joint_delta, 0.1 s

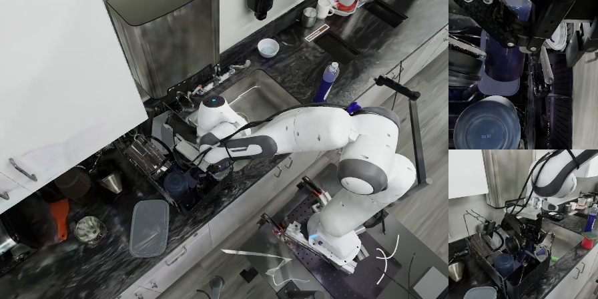R joints -5 0 27 -131 21 128 92, 454 242 377, -11 26 -96, -99 -10 8, 35. Camera 49 510 1491, 34 -31 -89, -67 -74 0

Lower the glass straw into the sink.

R505518505492499532502499
